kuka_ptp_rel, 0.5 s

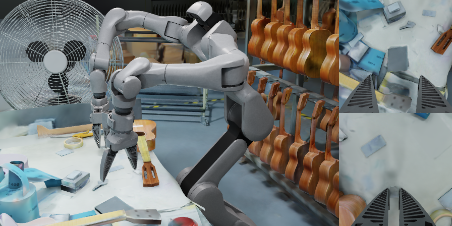R joints 58 -44 -134 -113 78 -56 11, 418 -210 60, -1 -1 -100, 95 -32 -1, 26. L joints -37 80 90 -120 -21 58 -69, 464 311 188, 6 -16 -98, -94 -34 0, 118. Base. Camera 732 1522 853, -33 -88 -34, -94 35 0

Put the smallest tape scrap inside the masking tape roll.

R: PTP_REL {A1 1.82, A2 -4.46, A3 -4.18, A4 6.21, A5 -15.22, A6 5.28, A7 14.97}
R: GRIP(24.3)
